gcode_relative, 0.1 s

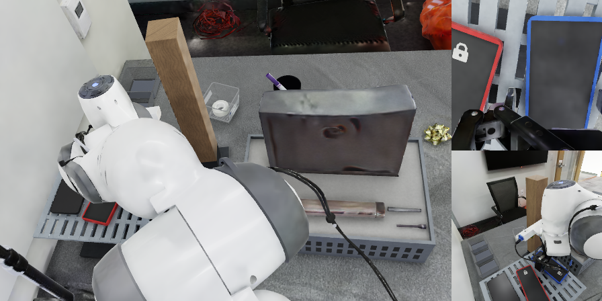R 462 385 210, -2 0 -100, 15 -99 0, 88. Camera -10 4 1066, 55 21 -81, 13 -98 -16

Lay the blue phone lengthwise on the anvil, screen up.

G91 G1 X0.0 Y0.0 Z0.0 A0.0 B0.0 C0.0 S87.7
